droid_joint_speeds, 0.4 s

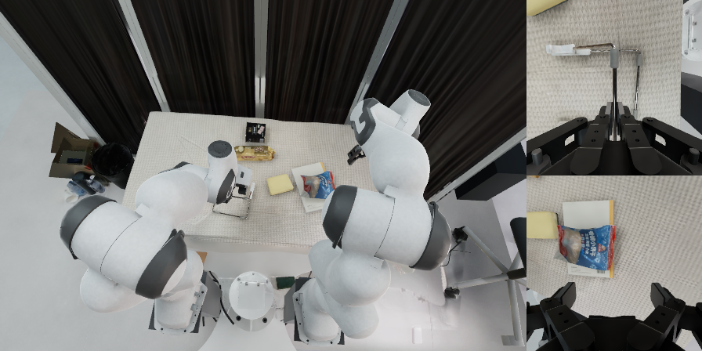R joints -64 -6 45 -132 16 119 -92, 453 -367 230, -7 20 -98, 32 -92 -21, 85. L joints 9 -14 -36 -162 -17 149 39, 333 106 117, 0 0 -100, -99 10 0, 5. Camera -122 -34 1190, 45 1 -89, 7 -100 2

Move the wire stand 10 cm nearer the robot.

[0.00, 0.00, 0.00, 0.00, 0.00, 0.00, 0.00, 0.00, 0.00, 0.03, -0.01, -0.01, 0.01, 0.03, -0.01, 1.00]
